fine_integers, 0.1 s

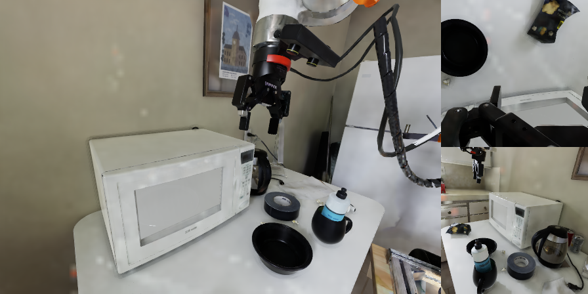R 420 109 418, -2 19 -98, 32 93 18, 88. Camera 258 462 495, 58 -77 -29, -79 -61 4
42040,10904,41823,-5051,-30394,-2902,8800

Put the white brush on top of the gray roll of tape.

40362,6490,40507,-5687,-30535,-2643,8800
